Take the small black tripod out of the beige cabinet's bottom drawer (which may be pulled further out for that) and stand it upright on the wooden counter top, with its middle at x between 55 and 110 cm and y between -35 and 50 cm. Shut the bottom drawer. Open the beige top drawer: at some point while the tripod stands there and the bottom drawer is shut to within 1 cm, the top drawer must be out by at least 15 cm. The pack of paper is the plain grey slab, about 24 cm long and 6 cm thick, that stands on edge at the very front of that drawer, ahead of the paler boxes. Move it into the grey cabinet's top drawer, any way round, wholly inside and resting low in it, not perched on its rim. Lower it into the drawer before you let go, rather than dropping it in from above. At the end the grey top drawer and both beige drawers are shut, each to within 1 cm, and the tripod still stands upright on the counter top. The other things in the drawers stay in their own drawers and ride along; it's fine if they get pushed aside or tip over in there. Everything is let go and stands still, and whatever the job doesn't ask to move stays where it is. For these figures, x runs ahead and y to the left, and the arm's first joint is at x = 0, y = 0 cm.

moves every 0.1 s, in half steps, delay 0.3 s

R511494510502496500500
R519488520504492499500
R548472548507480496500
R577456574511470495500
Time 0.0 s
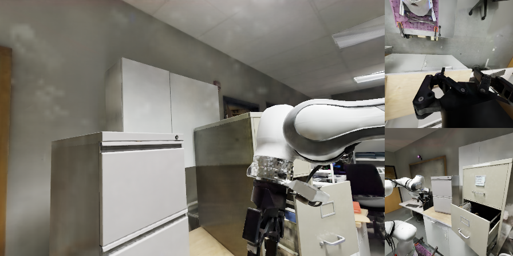C494 R534564354474595486435472429082e652514299

R605436599513460493500
R621424613515454492500
R629418620517450492500
R629416622518446490500
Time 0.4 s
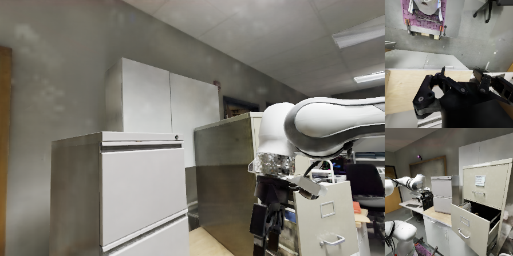C494 R542560362477596488443476421082e653514300

R630420624518446490500
R626422625518446488500
R624428627515446486500
R623430629515446486500
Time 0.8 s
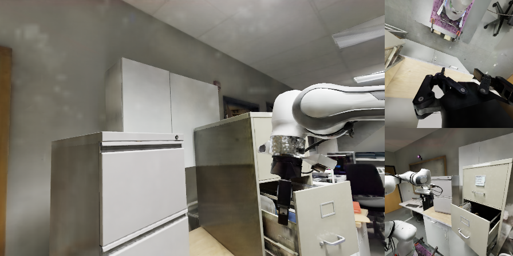C494 R562549380481598493464486408082e655514304

R623434631515446486500
R626436633515448486500
R628440632515448486500
R628442634515448486500
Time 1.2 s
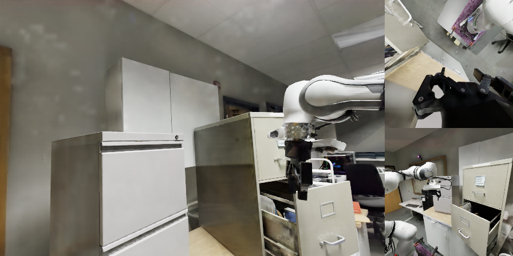C494 R581541399486599499488498401082e656512309

R630446634513450487500
R630448634514450489500
R622450626512454489500
R614452617512456489500
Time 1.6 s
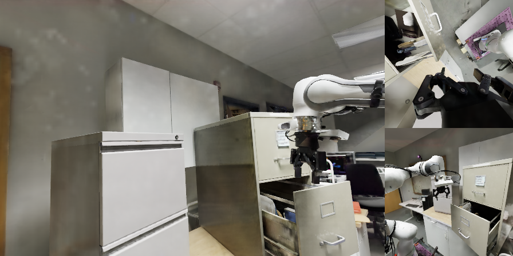C494 R600534419490599506513508401082e656511317

R585458591508466490500
R562464570506474490500
R535474543504484491500
R520480524500492492500
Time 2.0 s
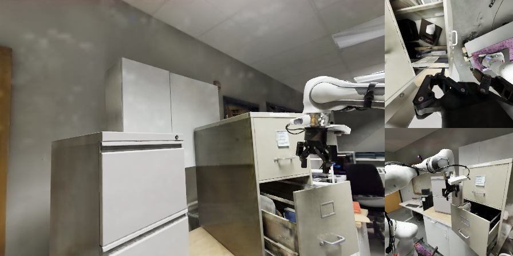C494 R618529436491599512534514407082e656510324

R511484514500496492500
R510488508499496494500
R510490508499496494500
R512490506499498494500
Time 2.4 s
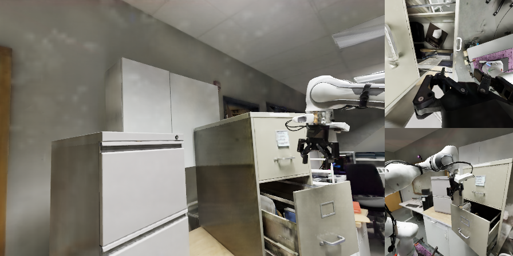C494 R621527440492599513539516409082e656509327

R510492506
R505494505
R503498503
hold
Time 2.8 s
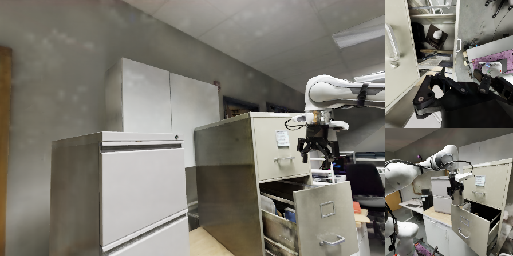C494 R622526440494599513540515410082e655509328

hold
hold
hold
hold
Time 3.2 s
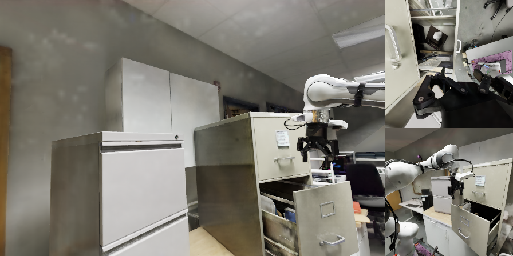C494 R622526441495599513541514410082e654508329

R498512500500500502494
R494524501500498502494
R489556505500498502479
R482584510500498502483
R477602516503500503478
R477606516505500505487
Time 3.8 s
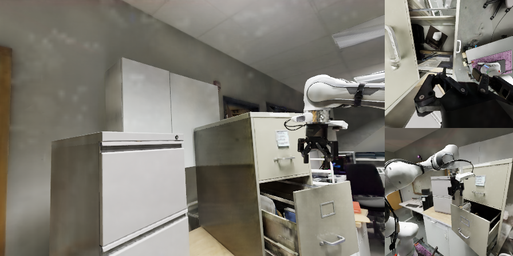C494 R622527441495599511541512409073e654508329

R480602511505502505491
R481598508506504507500
R483580506506504507494
R482566504508504508500
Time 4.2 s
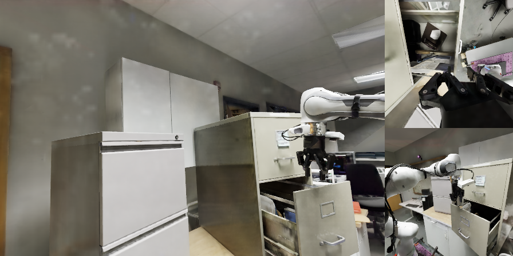C494 R621541444497600510543510410051e656509329

R484542502508504508500
R485526499508506508500
R485514499508506506460
R487510499508506506460
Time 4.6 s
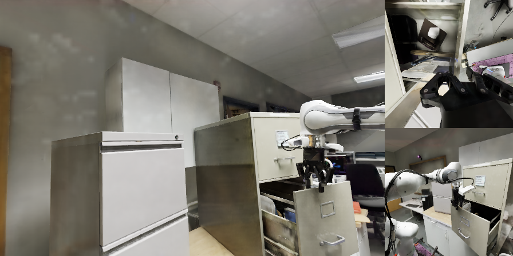C494 R620551445497600509544510410045e658511328

R488510501508506506460
R487508499506506507467
R489508496505504505476
R493504496503502503485
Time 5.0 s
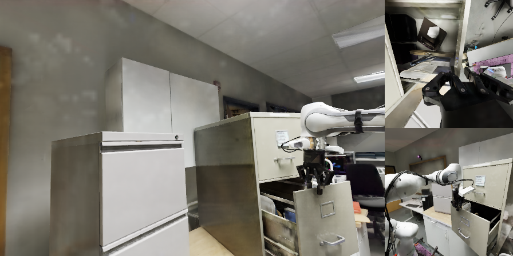C494 R620552445496599510543511410024e659511327

R493504496503500503487
R493504496500500502487
R493504496500498502487
R493504496
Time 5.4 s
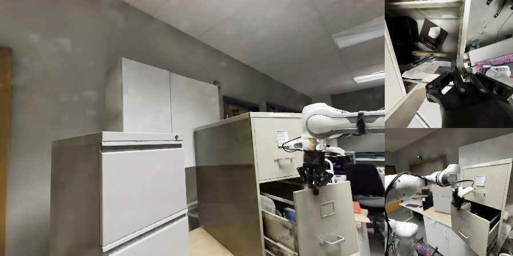C494 R620552445495599513540513410013e660512326

R492504494
R492504494
R492504494
R498504484
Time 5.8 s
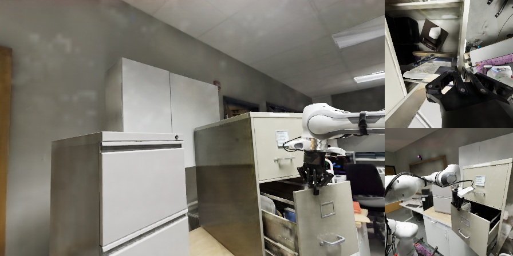C494 R620552445495599514540515410014e661513325

R502504473
R515504443
R530504411
R548504372494498501490
R561504340492498500490
R572504317490498500490
R577504303490496500490
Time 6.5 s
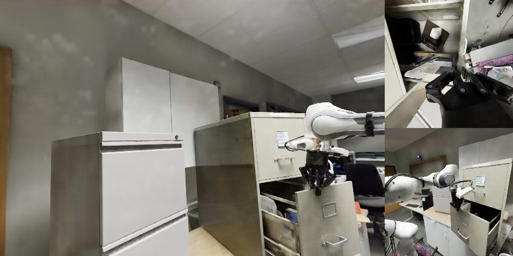C494 R621552441494598517540518410014e663516319

R575502312490496500490
R570502324490496500490
R555502360490496500490
R540502392490496500490
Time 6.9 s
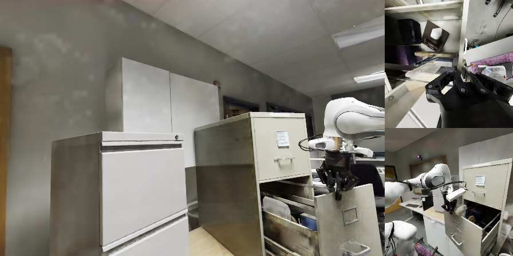C494 R630552421494598517539518410014e668525304

R524502429490496500490
R512502456490496500490
R506502472490496500490
R503502479490496500490
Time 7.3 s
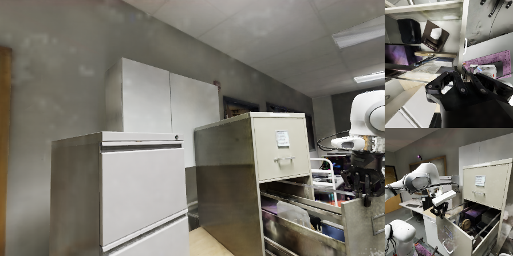C494 R637552406494598517539518410014e670535292

R503502479490496500490
R503502479490496500490
R503502479490496500490
R503502479490496500490
R503498487490496500527
R501494496490496500527
R501480498490496500530
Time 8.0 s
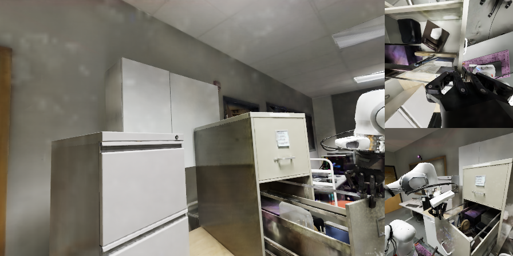C494 R637552405494598517539518410014e671536291

R500466498490496500522
R497440505490496500522
R493416512489496498513
R478418538487496499507
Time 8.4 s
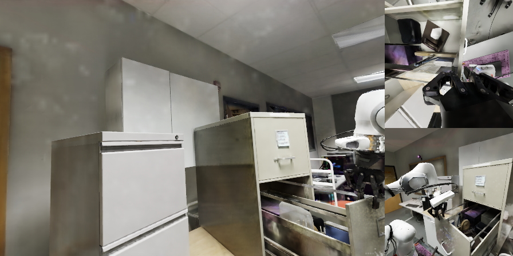C494 R637552405494598517539518410039e671536291

R461430562485496499500
R439454599483498498500
R423472629483498498500
R413484654484500500500
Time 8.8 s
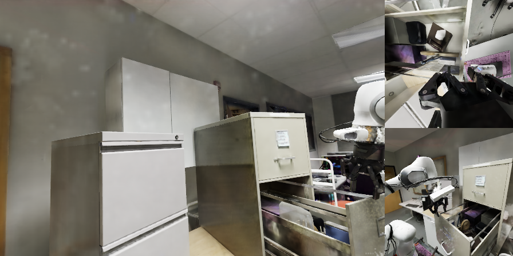C494 R635543409493598520540521411054e670532297

R411490665485502499500
R421502654487502497500
R432512639489504496500
R451536606489504496500
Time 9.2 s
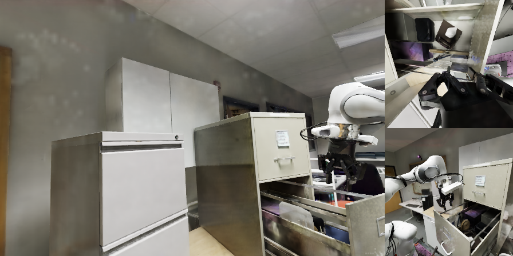C494 R623542426493598517542519411054e666521311

R467556580491504498500
R482554554492502500500
R490548535494502501500
R493528522494500501500
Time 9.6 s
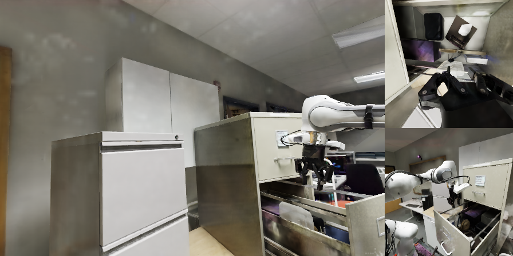C494 R614548443494599515542516411054e660512323

R495512515
R497502513
R496498511
R496498511
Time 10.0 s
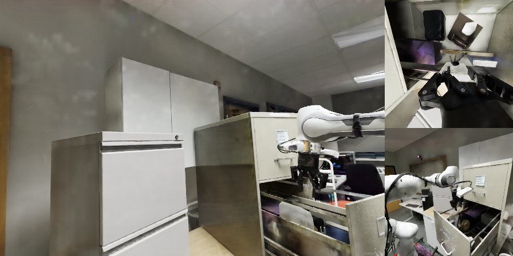C494 R613554446495599514541515410054e658511326

R496496511
R498494511
R500492510
R503494505
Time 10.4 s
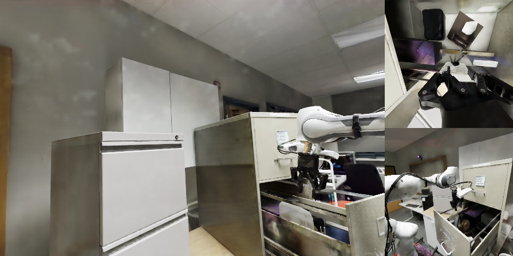C494 R613555446494599514541515410054e658511327

R504496501
R503500497
R503500493
R502502491
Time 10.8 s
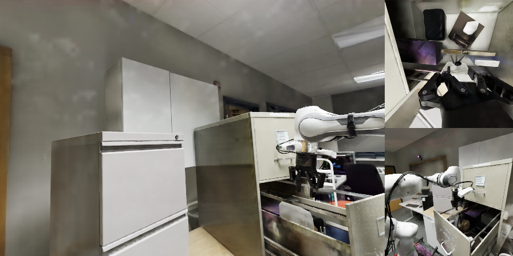C494 R613554448494599513541514410054e656509328

R502502491
R502502491
R503500493
R501500496
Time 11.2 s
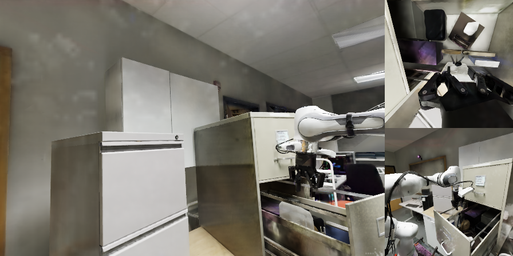C494 R613554448495599513541514410054e655509328

R501500496
hold
hold
hold
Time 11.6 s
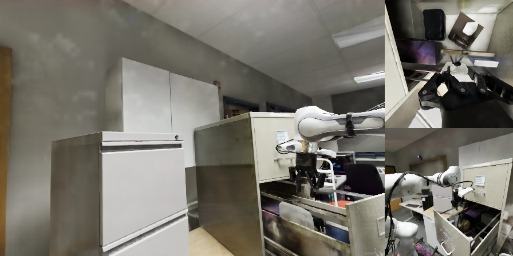C494 R613554448495599512541513410054e656509328

hold
hold
hold
hold
R498516499
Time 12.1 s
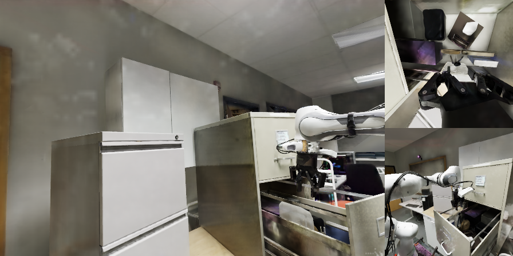C494 R613554448494599512541514410054e656510328

R498530499
R497552503500502500500
R497568507
R497574515504504501500
R498574519506506501500
R501564520508506500500
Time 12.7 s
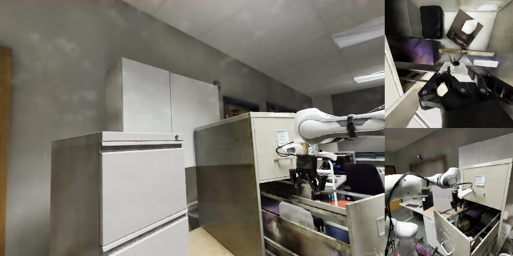C494 R612559446494599510542511410054e656510328

R501554520508506500500
R503536520508506498500
R504520518508506498500
R504510518508506498500
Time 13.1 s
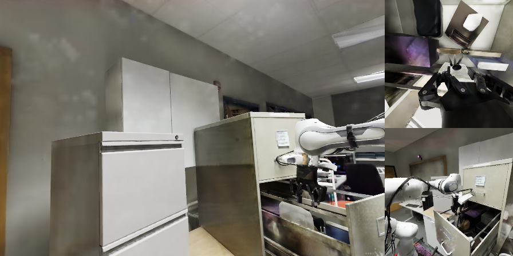C494 R612569447493599509542511410054e657510328

R504504518508506498500
R505504519508506498460
R505504519508506498460
R503504514506506499460
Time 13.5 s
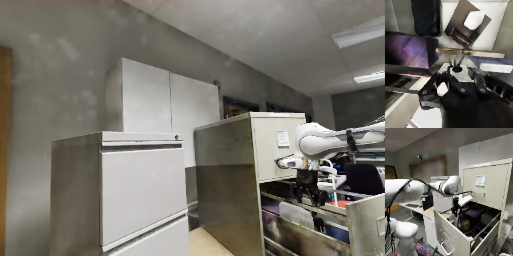C494 R611571446493599509542511410054e657510328

R502504508504504499460
R501504504502502500465
R500504502502500500465
R499504502502500500465
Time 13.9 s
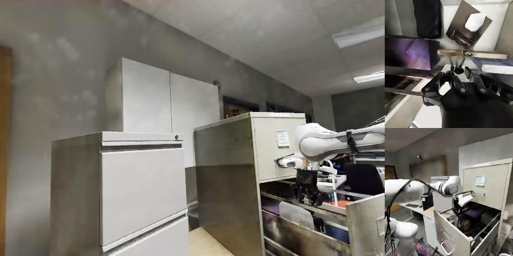C494 R612571448494599512540513409035e657510328

R499504502
R498504500
R498504500
R498504499
